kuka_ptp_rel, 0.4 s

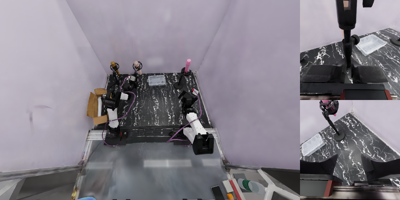R joints 4 51 27 1 27 25, 310 -343 162, 85 -39 -34, -48 -85 -22, 86. L joints -14 118 57 60 10 1, 532 145 121, 92 -40 -3, -40 -92 0, 13. Camera -197 -22 977, 50 2 -87, 1 -100 -2

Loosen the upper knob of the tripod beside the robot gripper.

R: PTP_REL {A1 13.67, A2 -2.02, A3 -4.39, A4 8.27, A5 4.19, A6 -15.42}
R: GRIP(80.0)
L: PTP_REL {A1 1.48, A2 -6.87, A3 -10.23, A4 2.28, A5 20.94, A6 -0.05}
L: GRIP(0.0)
